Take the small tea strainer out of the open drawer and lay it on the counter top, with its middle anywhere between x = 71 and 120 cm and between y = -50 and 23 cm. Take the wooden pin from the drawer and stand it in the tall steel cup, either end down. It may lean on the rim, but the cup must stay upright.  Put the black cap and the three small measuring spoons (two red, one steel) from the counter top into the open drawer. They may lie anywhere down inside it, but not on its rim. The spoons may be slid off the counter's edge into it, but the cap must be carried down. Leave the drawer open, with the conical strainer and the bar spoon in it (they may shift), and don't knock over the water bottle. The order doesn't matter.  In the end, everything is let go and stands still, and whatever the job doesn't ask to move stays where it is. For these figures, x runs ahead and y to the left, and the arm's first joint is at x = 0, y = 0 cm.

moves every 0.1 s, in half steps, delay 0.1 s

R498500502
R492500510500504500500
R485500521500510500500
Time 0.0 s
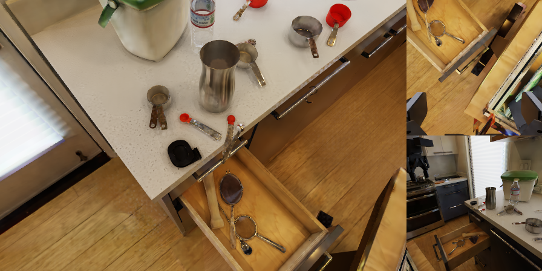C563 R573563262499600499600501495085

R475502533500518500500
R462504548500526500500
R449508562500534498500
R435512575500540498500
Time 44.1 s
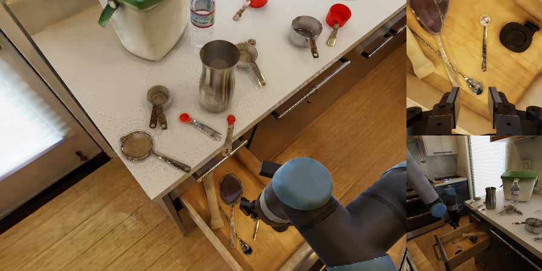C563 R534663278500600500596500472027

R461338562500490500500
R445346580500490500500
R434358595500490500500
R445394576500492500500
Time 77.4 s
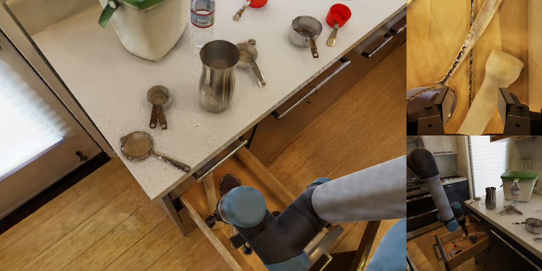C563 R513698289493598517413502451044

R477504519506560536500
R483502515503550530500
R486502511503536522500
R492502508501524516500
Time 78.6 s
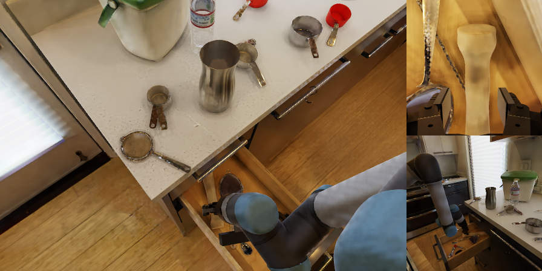C563 R510698292480595525403484483044

R496508508
R491516516
R487522525
R485524529
R485524529
R487524529
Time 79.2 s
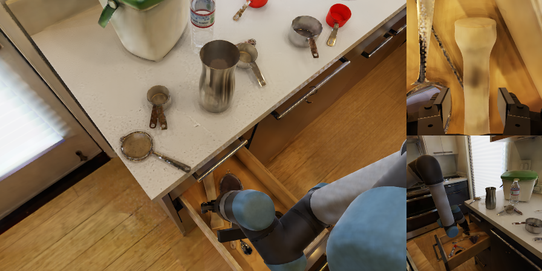C563 R508700295480595525403484483044

R487522527
R489518522
R491518520
R493518516
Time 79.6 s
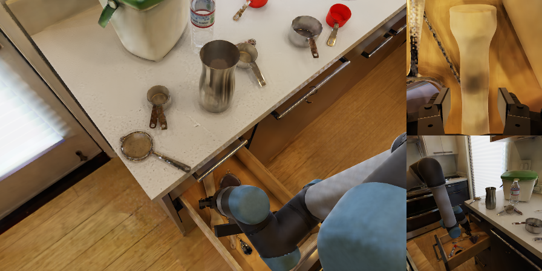C563 R507703298480595525403484483044

R493518514
R495516514
R495514512
R495514512
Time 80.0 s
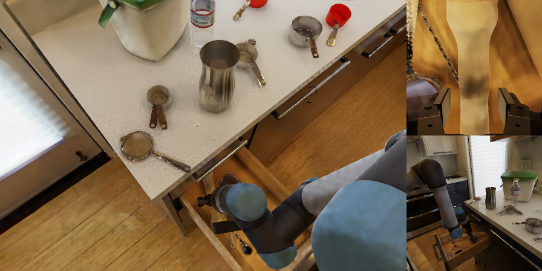C563 R506705300480595525403484483044

R496512510
R496512510
R496510508
R496510508
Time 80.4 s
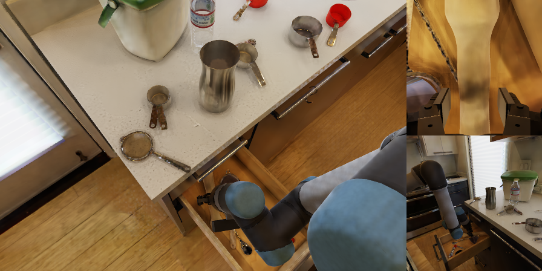C563 R506706301480595525403484483044

R496508506
R496508506
R498508506
R498508506
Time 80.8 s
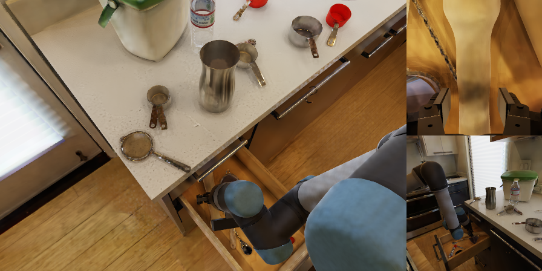C563 R505707302480595525403484483044

R498508506
R498506506
R498506506
R496506506
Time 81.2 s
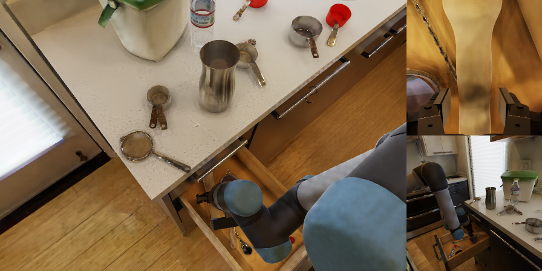C563 R505708303480595525403484483044

R496506504
R496508504
R498506504
R498504502
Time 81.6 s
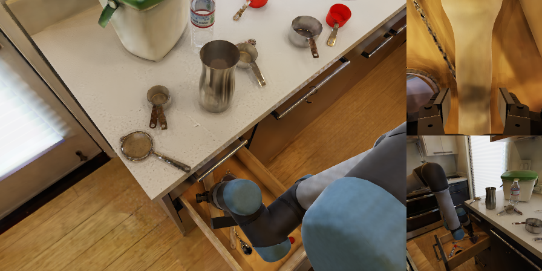C563 R505709303480595525403484483044

R498504502
hold
hold
hold
hold
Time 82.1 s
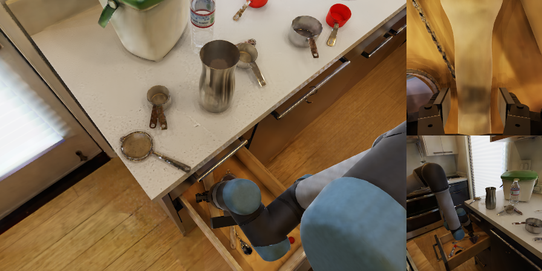C563 R505709304480595525403484483044

hold
hold
hold
hold
R500498500500500500460
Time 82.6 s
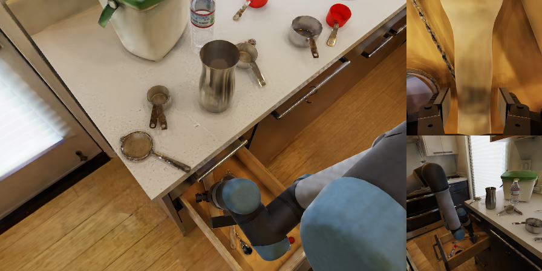C563 R505710304480595524403484483044

R500498500500500500460
R500498500500500500460
hold
R500498500500500500470
